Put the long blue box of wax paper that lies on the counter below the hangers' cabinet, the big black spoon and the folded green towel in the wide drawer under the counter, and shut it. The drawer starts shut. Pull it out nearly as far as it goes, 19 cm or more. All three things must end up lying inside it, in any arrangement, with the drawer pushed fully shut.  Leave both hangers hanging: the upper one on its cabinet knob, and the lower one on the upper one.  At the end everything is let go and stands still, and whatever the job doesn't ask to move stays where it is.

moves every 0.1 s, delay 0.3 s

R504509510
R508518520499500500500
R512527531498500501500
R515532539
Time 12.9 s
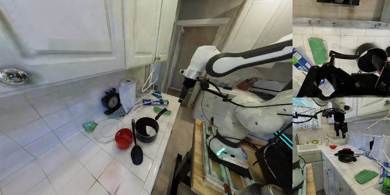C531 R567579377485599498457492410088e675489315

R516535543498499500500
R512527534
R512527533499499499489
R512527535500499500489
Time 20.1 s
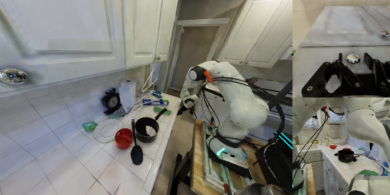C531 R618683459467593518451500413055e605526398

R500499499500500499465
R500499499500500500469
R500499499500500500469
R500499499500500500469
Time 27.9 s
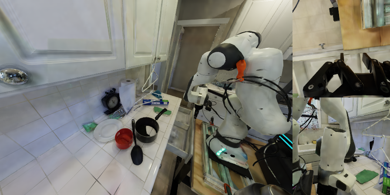C531 R642648411518598496440508421053e595495355

R478497491500505494505
R475497490500505494500
R483497494500504493500
R482497493501504493505
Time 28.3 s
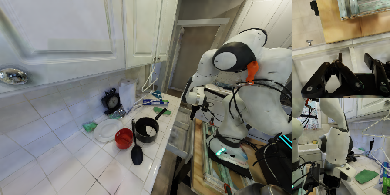C531 R630648405516598493436505424059e593494346

R481496492501504493505
R476496490501505493500
R483496495502504493500
R482495493502504493505
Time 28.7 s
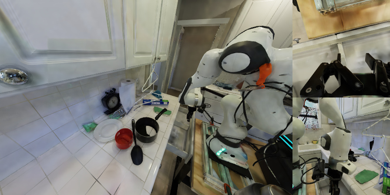C531 R620649399515598489433503426064e592494339

R480494492502504493505
R476493488502505494500
R482493494503503494500
R481493492504503494500
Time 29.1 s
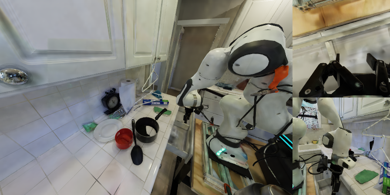C531 R610649393515598487430501429069e592494331

R480493490504504495500
R476492487504505495500
R482493492504504495500
R480493490504504496517
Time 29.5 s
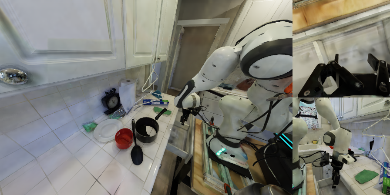C531 R601648386515598485428500431071e593493324

R478493488504504496517
R473492484505505497515
R478493490505504497506
R475493488505504498500
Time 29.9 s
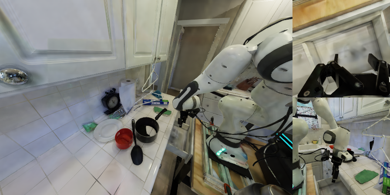C531 R594647379516597484426501433077e596493317

R473493486505505499500
R469493483505506499500
R473493489505505499500
R471493487506505500500
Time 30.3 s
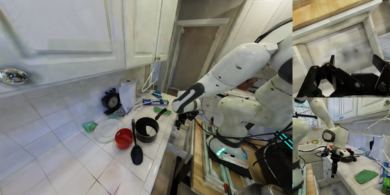C531 R587646370516597483424501434088e600492311

R469493486506506500500
R465493481506506500500
R471494488506505500500
R470494487507505500500
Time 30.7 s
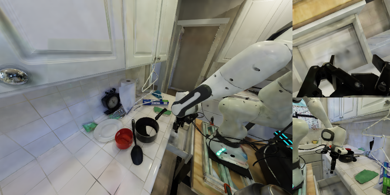C531 R579645362515597483422501437088e604492306

R468494486507505500500
R464494482507506500500
R469495489507505500500
R468496488508505500500
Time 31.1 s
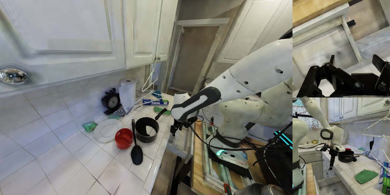C531 R572644353513598483420501440088e607492301

R467496487508505500500
R462496484509506500500
R468497490509505500500
R466498490509505500500
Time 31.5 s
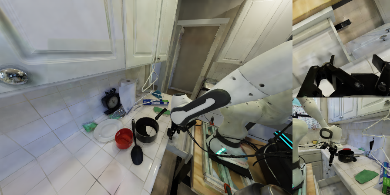C531 R563643345511598483418500443088e610492298

R464498490509506500500
R459498487509507500500
R465499492509506500500
R463499492509506500500
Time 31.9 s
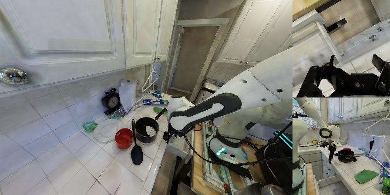C531 R555642337509598485416500446088e612493295

R461500492509506500500
R456499489509507500500
R463501494509506500500
R461502496509507500500e487523478
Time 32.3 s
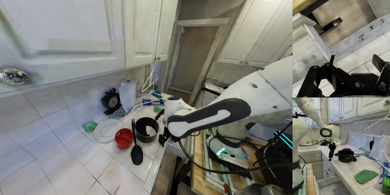C531 R546640330507599486413500450088e612495291

R458503498509507500500e484525479
R452503496509508500500
R460503501508507499500
R458504502509507499500
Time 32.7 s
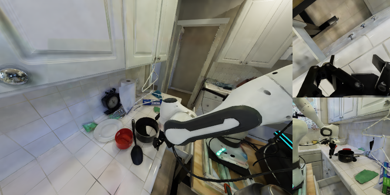C531 R536639324505599488411499455088e611498287

R456505503509507499500
R451505502509508499500
R460506504509507498500
R459507505509507498500
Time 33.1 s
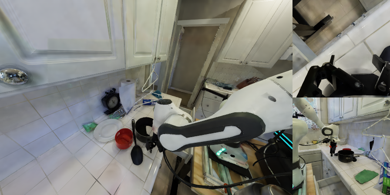C531 R525638319502599490408498460088e608502284

R460508507509507498500e474529489
R460509506509507498500e474528491
R463509507508506498500
R471510508507505497500
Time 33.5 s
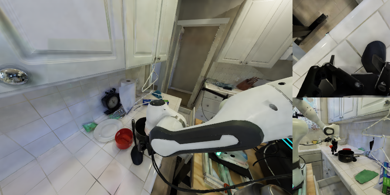C531 R514637316500600491406497466088e604506282

R476510509507504497500
R479510510507504497500
R481511510507504497500
R483511509507503497500
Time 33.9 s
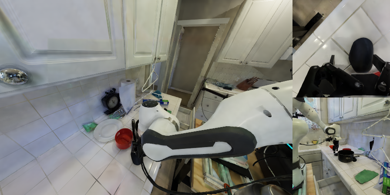C531 R504636314498600493405496470088e600510281

R485511509507503497500
R486511510507503497500
R486511510507503497500
R487512510507503497500
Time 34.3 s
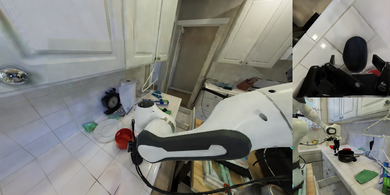C531 R500636313498600494404496473088e598512281

R490512511506502497500
R493512511506502496500
R495512512506502496500
R496512511506502496500
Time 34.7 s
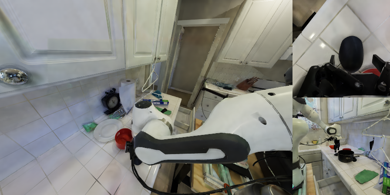C531 R497635313497600495404496474088e597514280

R496512511506502497500
R496512511506501497500
R497511510505501497500
R497508507504501498500
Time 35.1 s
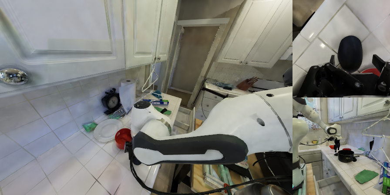C531 R497636313498600495403497474088e596515280

R498504504
hold
R500498498
R501497498
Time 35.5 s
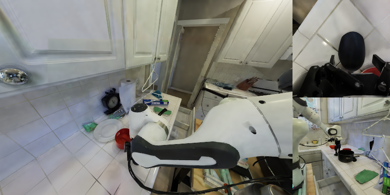C531 R496639316500600500403500476088e594517279

R501496498
R502497499
R502497499
R502497499
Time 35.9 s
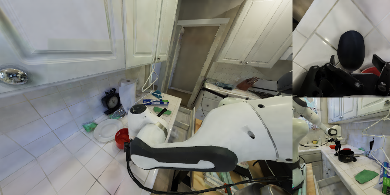C531 R495639316500600501403501476088e594519279

R502497499
R502497499
R502497499
R502498499
R503498499
R503500500
R503500500
R502501500
hold
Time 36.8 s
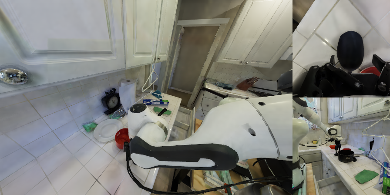C531 R495638315500600500403500476088e594518279

hold
hold
hold
hold
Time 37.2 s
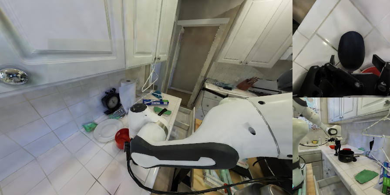C531 R496638315501600500403501476088e594518279

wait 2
R499507501
R499512500
R499514499
R497517499
R495518500
R493518502
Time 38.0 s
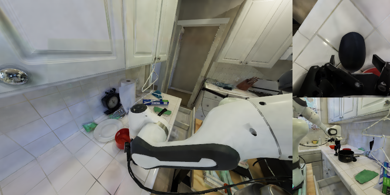C531 R497639315501600500403501476088e594518279

R492519504
R491519504
R490520504
R489518504
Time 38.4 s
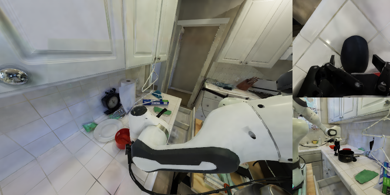C531 R498642314503600500403502475088e594518279

R489515504
R488513504500500503500
R488511503500500503500
R488510503500500503500
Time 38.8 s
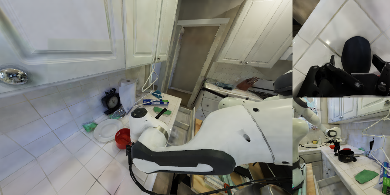C531 R499644314503600500403503475088e593519279

R488509503
R488509502
R490508502
R492507502
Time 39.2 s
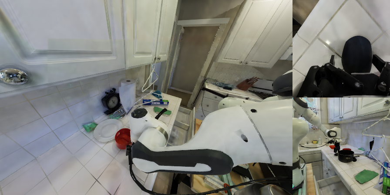C531 R498645314502600499403502475088e593520279

R495504502
R497501500
R499499500
R500498499
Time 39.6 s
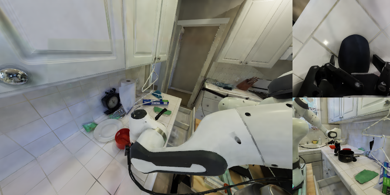C531 R496647315500600499403500476088e591522279

R501498499
R502498499
R502498500
R502498500
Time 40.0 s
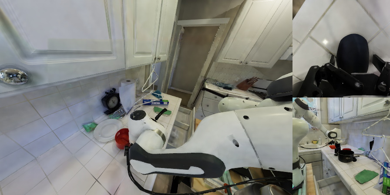C531 R495648315500600500403500475088e591523278

R502498500
R502498500
R502498500
R502498500500500500460
R502498500500500500460
R502498499500500500460
R502498499500500500460
R504501499500500499460
R504501499500500499460
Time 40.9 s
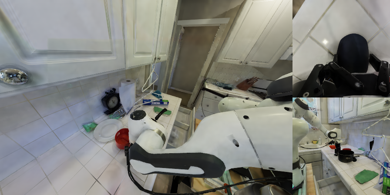C531 R495647315500600500403500475074e591523278

R503501498500500499460
R502500498
R502500498
R502500498
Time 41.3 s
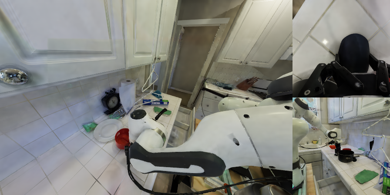C531 R495647315500600500403500475070e591522278

R502500499
R500489499
R498477499
R497464499
R497454499
R498448500
R500447500
R502449501e517467516
R504451502e517467517
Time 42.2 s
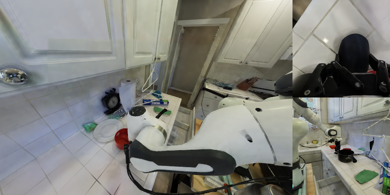C531 R494639315500600501403500474070e594519279

R504464501
R504477500498502500490
R503488500
R502494500
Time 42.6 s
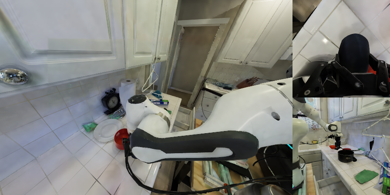C531 R494626315500600501403500474070e598512281

R500495501
R498495501
R498495501
R498495501
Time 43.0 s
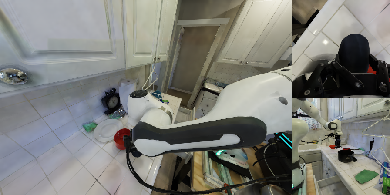C531 R495623315500600499403500475070e600508283

R498497500
R499498500
hold
hold
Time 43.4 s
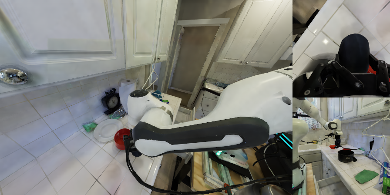C531 R495622315500600500403500476070e600508283

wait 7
R508491505498501499490
R517482510496503499490
R531480511496506498490
R544482509495508498490
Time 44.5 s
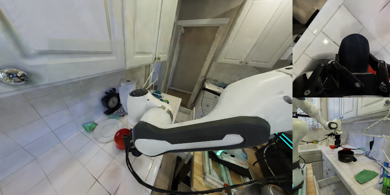C531 R495621315500600500403500476070e600508284

R553487505495510497490
R543494500496507498490
R544499493499508497490
R545502489501509496490
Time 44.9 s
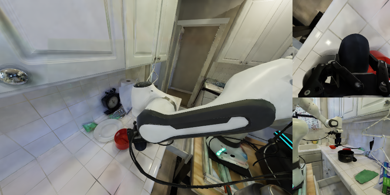C531 R501615320502600498402501481070e604504285

R549503487503511495490e536487498
R539503489503508496490e530490499
R539507490502509496490
R541510491501510495490
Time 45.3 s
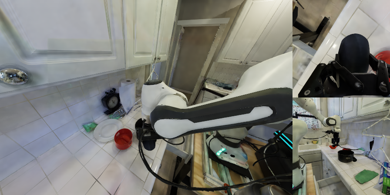C531 R514614318506600496401505490070e613499286

R545513492501512494490
R536510495501509496490
R535514498500508496490
R535517501499509497490
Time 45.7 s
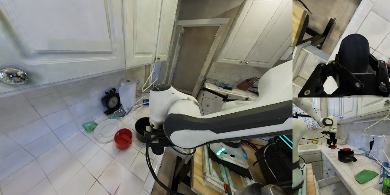C531 R526616315512599497401512500070e620497285

R539521503497510496490
R531517502497509498490
R531519503496508499490
R531521503495508500490
